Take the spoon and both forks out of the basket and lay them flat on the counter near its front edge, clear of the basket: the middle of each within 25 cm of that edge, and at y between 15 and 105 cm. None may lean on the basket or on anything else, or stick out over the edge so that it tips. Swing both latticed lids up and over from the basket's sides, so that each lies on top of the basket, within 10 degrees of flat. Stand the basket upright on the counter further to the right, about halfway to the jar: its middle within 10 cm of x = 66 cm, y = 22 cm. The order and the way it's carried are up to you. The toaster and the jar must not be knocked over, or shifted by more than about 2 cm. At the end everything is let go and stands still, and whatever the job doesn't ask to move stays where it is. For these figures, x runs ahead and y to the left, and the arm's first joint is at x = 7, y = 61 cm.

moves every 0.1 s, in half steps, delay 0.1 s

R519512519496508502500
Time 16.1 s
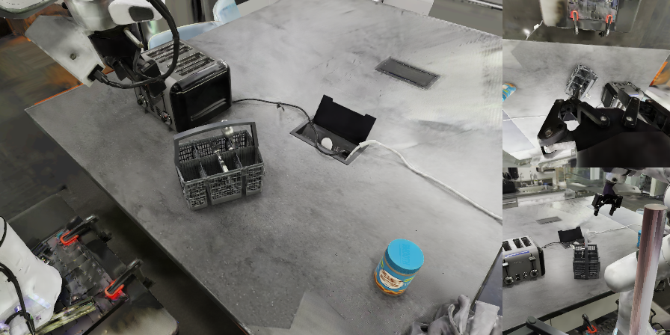C547 R446597387501596528425482564088e346546303

R538524540492516504500
R555534557488522503500
R549530553488518503500
R555530557486520503488
R561528559486524505488
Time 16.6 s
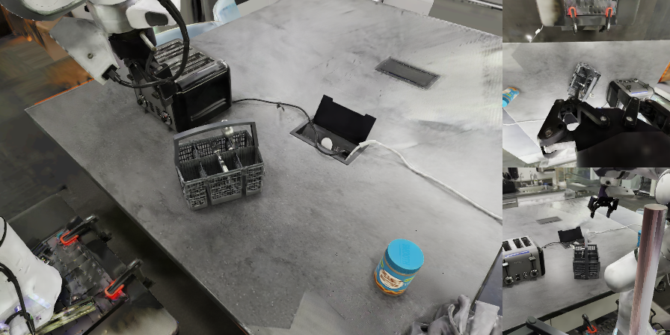C547 R451603393502597524431484571087e351542308

R569530566486526505490
R557522553488520503500
R559528553486522503487
R561534555486524503487
R565538559484526503490
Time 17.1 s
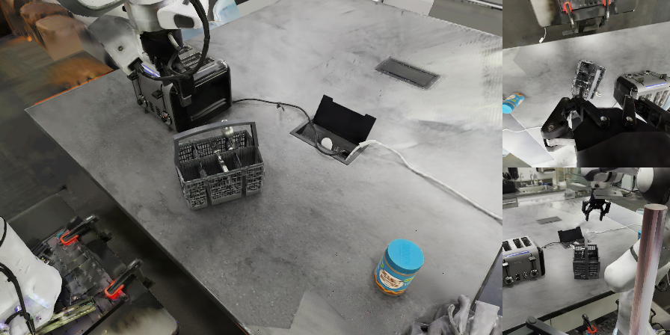C547 R460610403502599517442487580069e361536321

R556532547486520503500
R558538545486522503488
R562544545486524501488
R562550545484526501491
R554542539486520501500
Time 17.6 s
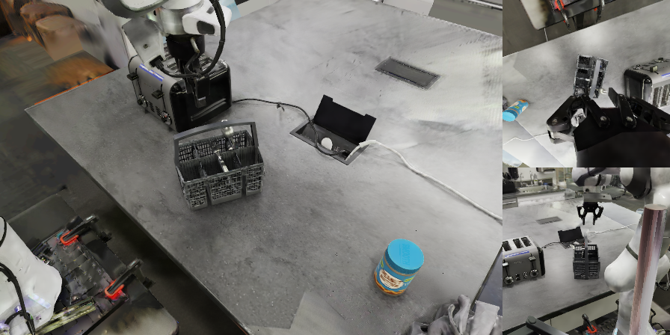C547 R467618412501600509454492588051e372534333

R545542530488516501494
R539538522490514499494
R531534516492512500494
R527530511494510498500
R524524509494508498500
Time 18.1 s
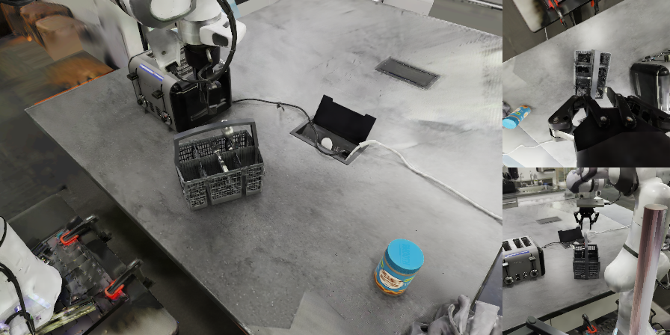C547 R473627417499600504462496592045e380535342

R520518507494506498500
R518514507496506498500
R518512507496506498500
R518512507496506498500
R518512507496506498500
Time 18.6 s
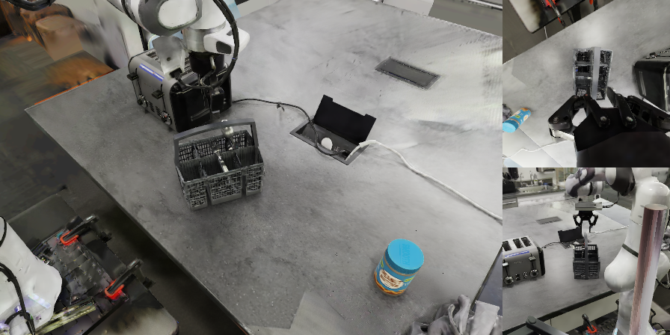C547 R474632418499600502465498594045e382536345

R518508507
R516502505
R514498503
R514494503
R512494501
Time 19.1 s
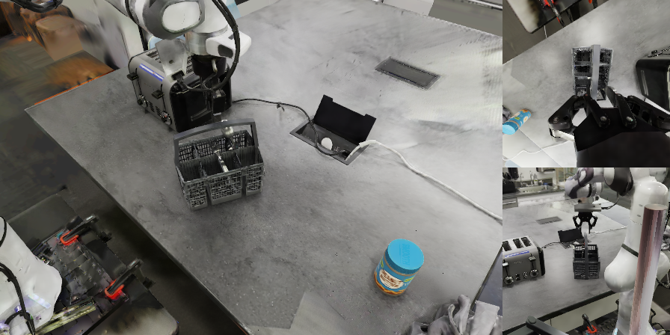C547 R475634419499600502466498594045e384536347

R512494501
R510496501
R506498500
hold
hold
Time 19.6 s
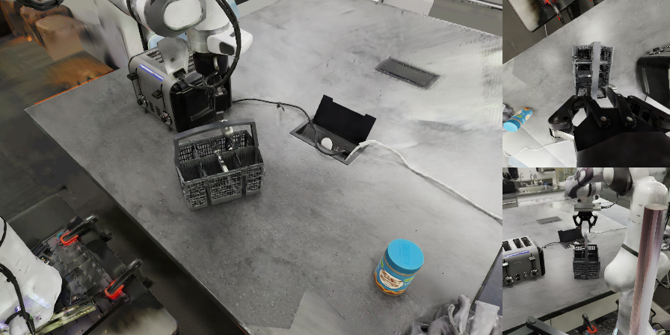C547 R476633419500600501467499594045e384536347

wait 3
R498518498
R498534496
R498542496
R498546496
R498542498
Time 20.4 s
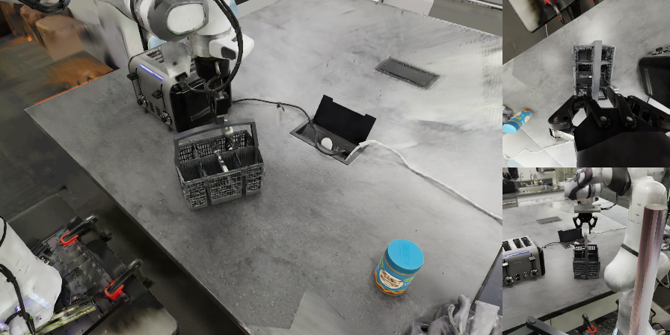C547 R476637419499600500467500595045e385536348

R498534498
R498528498
R498520498
R496520498
R496520498
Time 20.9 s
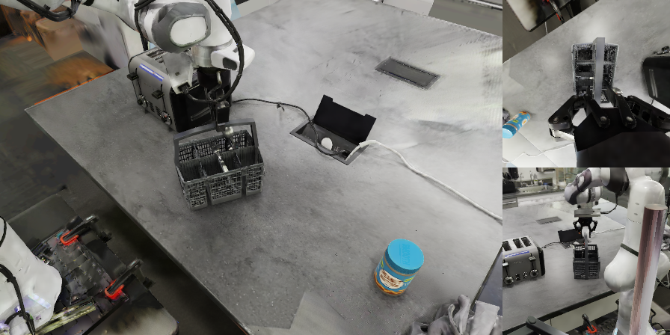C547 R477642418499600499468501595045e387537350

R496524498
R496520498
R498516498
R498510498
R498506500
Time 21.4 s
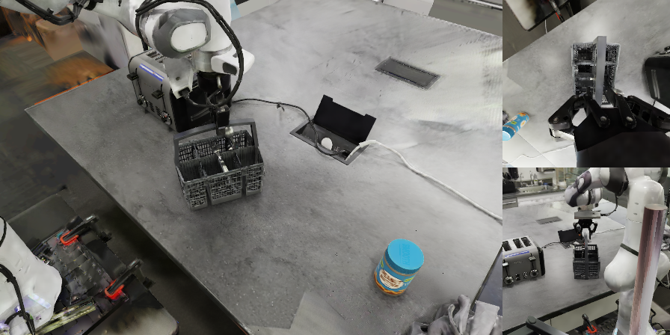C547 R477644418499600499468501595045e387537350

R496506500
R496506500504500498460
R496506498502500500460
R494502498502500500460
R496498498502500500467
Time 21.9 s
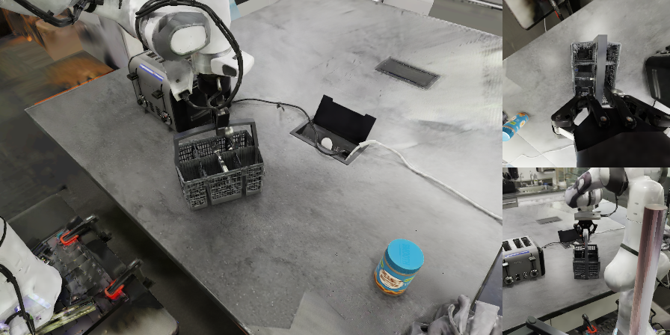C547 R477645418500600500468500595028e387537350

R496496500502500500476
R496496500502500500483
R496496500502500500483
R496496500502500500483
R496496500
R496496500
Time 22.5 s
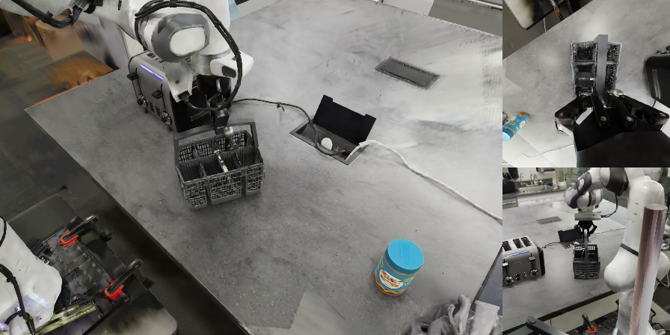C547 R476645418500600500468500595017e387537350

R498496502
R500496502
R500496504
R500496504
R500496504
R500496504
R500496502
R502496502
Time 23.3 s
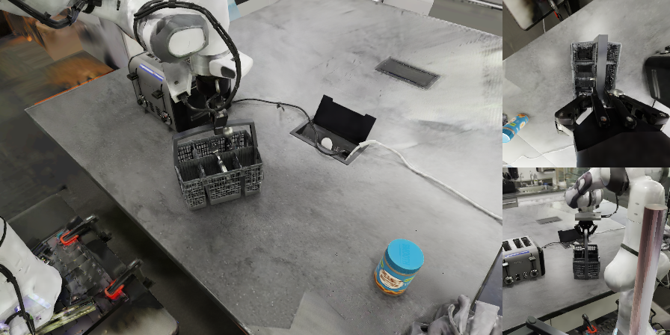C547 R476645418500600501468499595017e387537350

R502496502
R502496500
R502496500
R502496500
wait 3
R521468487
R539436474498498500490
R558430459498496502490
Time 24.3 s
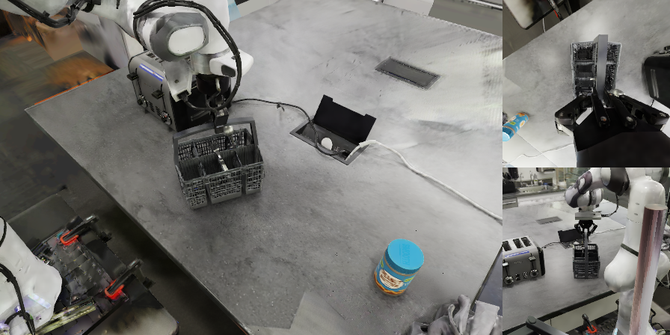C547 R477643418500600501467499595017e387537349

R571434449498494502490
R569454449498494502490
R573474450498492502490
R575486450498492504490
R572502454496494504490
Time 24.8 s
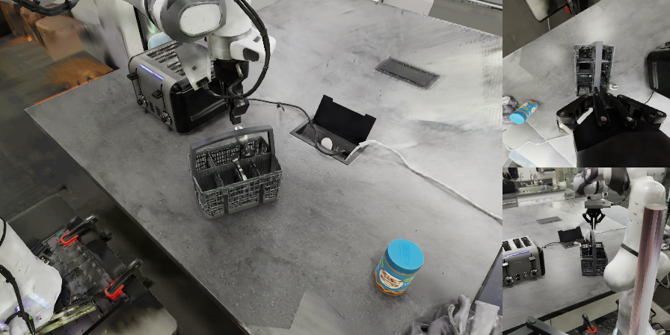C547 R490630408502600503463498593001e388537347

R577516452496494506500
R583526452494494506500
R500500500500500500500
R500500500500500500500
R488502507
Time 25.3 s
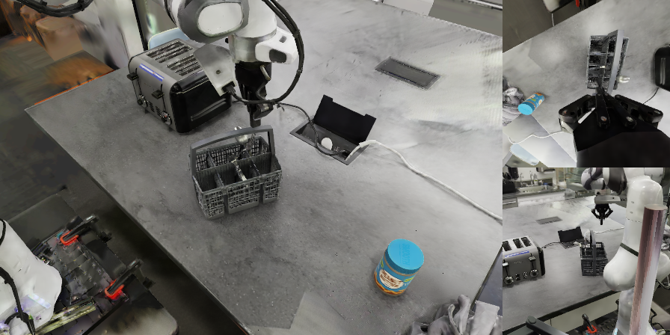C547 R499626402503600504460498592001e391538348

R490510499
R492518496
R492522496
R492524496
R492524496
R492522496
